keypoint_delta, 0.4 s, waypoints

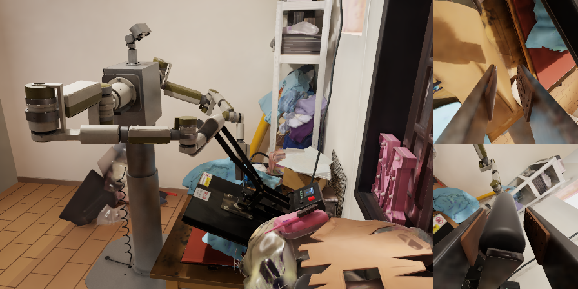R -5 366 1183, 26 9 96, 61 -78 -9, 42. L 113 718 1496, -2 89 -45, -52 -40 -76, 22. Camera 905, 0 34 94, 100 0 0

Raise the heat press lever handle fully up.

R482519503507499499496502501 L500500500497498496502502503
